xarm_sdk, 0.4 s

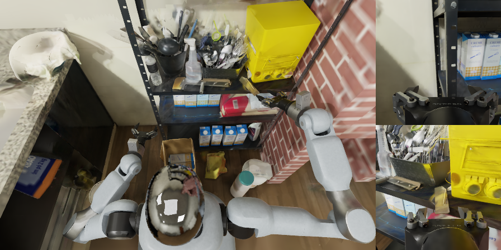R 553 -396 742, 83 38 -40, 42 -91 2, 65. L 536 208 524, 96 -14 -26, -15 -99 -1, 102. Camera -103 -37 1483, 54 1 -84, -1 -100 -2
right.set_servo_cartesian([553.3, -396.0, 741.6, 177.7, -66.1, 27.2])
right.set_gripper_position(547)
left.set_servo_cartesian([536.2, 207.6, 523.6, -177.8, -74.9, -10.5])
left.set_gripper_position(850)

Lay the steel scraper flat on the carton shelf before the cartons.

right.set_servo_cartesian([556.4, -394.6, 737.7, 179.2, -65.1, 25.9])
right.set_gripper_position(546)
